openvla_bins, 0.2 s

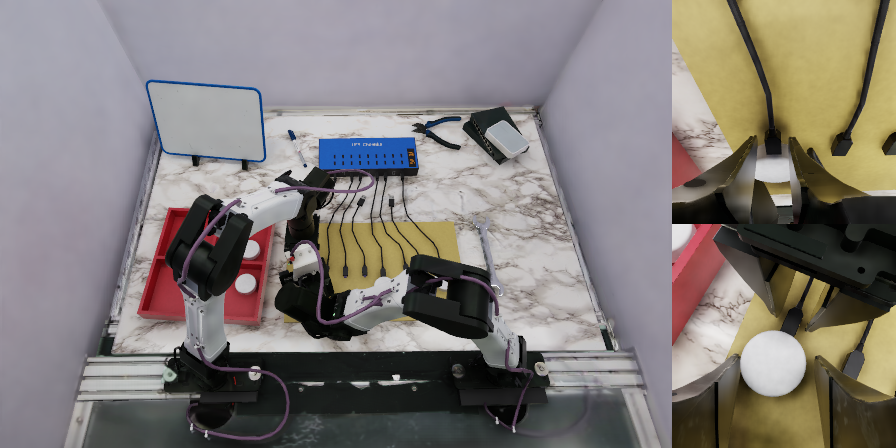R -78 127 1002, -30 -53 79, 93 -33 14, 58. L -79 80 1028, 1 44 90, 100 5 -4, 23. Camera 962, 0 -49 -87

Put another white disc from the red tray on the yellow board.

128 121 112 128 127 130 167 127 119 117 127 128 130 69
